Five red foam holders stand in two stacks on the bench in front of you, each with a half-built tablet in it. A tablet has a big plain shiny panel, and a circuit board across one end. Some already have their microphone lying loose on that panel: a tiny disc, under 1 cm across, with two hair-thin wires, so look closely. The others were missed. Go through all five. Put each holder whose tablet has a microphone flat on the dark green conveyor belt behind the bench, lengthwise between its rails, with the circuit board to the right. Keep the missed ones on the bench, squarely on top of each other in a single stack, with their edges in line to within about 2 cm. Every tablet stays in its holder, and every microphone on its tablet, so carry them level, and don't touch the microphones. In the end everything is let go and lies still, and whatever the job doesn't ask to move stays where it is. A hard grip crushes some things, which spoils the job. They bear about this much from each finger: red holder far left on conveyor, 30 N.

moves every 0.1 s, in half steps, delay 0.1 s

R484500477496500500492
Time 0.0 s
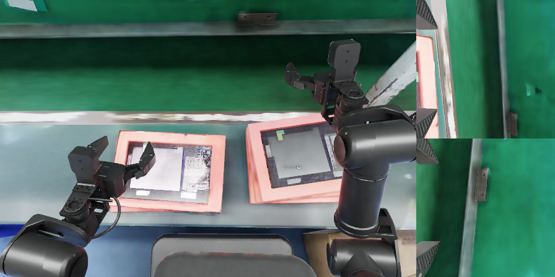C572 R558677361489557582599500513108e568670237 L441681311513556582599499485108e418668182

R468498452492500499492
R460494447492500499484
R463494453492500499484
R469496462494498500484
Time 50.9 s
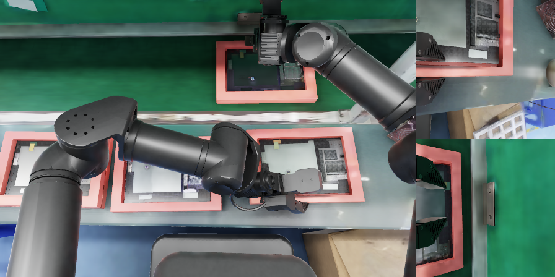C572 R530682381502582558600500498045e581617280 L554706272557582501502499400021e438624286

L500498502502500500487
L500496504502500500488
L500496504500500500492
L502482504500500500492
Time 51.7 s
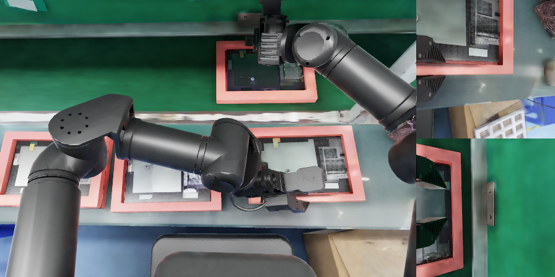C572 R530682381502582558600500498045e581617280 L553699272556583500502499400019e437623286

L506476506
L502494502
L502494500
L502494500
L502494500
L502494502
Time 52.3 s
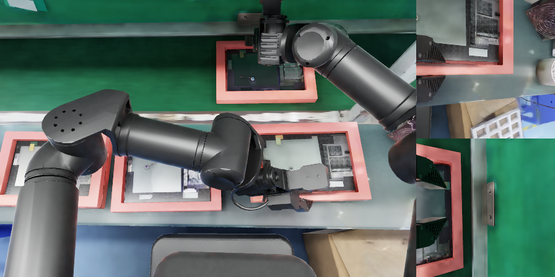C572 R530682381502582558600500498045e581617280 L554696272557582501502499400019e437621287

L502496502
hold
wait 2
L473498510
L447498518
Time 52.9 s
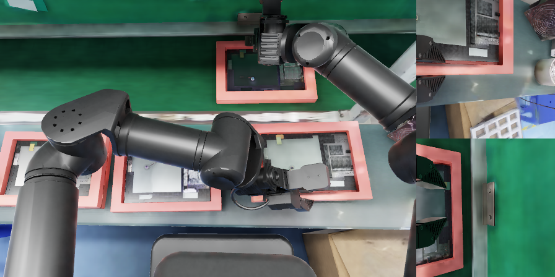C572 R530682381502582558600500498045e581617280 L552695273557582500501499400019e434620287

L434500529
L433500523
L434498525
L436498529
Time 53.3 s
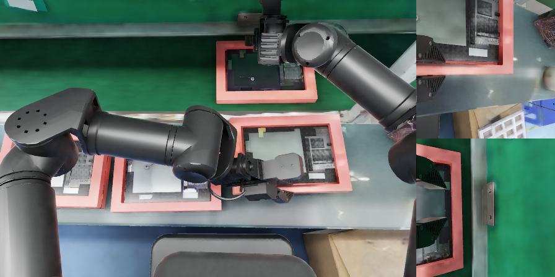C572 R530682381502582558600500498045e581617280 L538695279557582501502500400019e421618285

L436498533500502498490
L436500533
L436500535
L440500536
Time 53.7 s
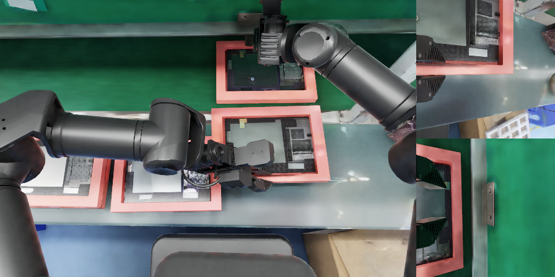C572 R530682381502582558600500498045e581617280 L525694286558582500501500400019e409615281

L441500540
L441500540
L441500542
L443500544
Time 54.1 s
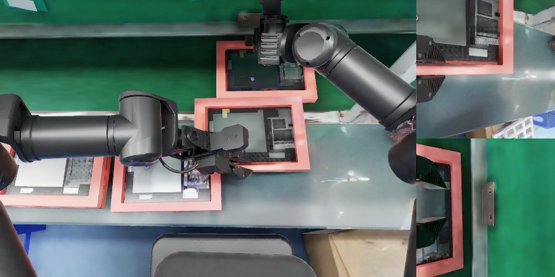C572 R530682381502582558600500498045e581617280 L513694294558581500500500400019e399612277

L441502548500500502490
L443502548
L444502552
L444502552
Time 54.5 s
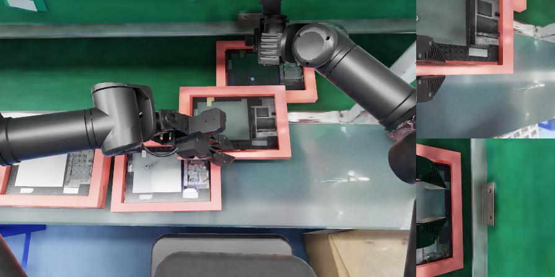C572 R530682381502582558600500498045e581617280 L502694303557582499499500400019e393610273

L444502552
L444502552
L444504552
L444504554
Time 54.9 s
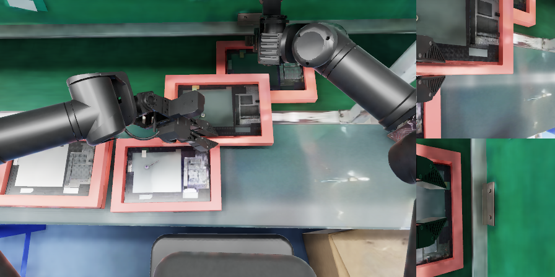C572 R530682381502582558600500498045e581617280 L491694313557582500500500400019e390609270

L444504552500500500490
L444504554
L444506554
L444506552
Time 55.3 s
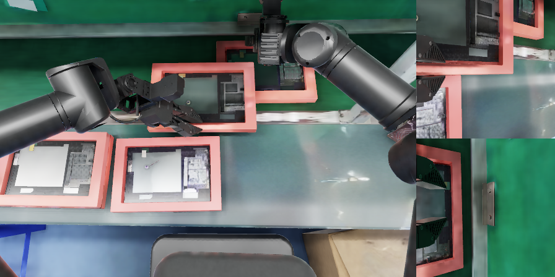C572 R530682381502582558600500498045e581617280 L480694324558582499499500400019e388609269

L441510550
L441512550
L444512552
L445510550
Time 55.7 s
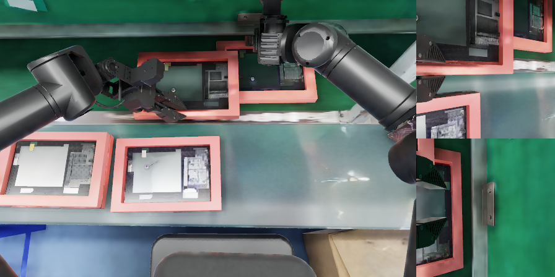C572 R530682381502582558600500498045e581617280 L469695334558582499499500400019e389610270

L443510548
L443510548500500500490
L445516548
L445524548
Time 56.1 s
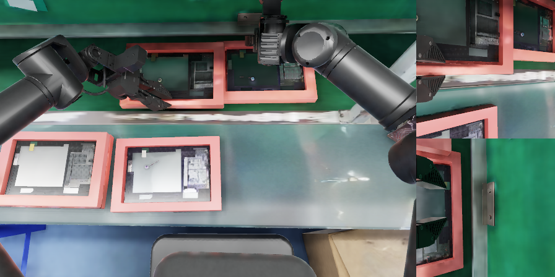C572 R530682381502582558600500498045e581617280 L458697344558582499498500400019e393613272

L449526542
L466536527
L481546515
L492542503
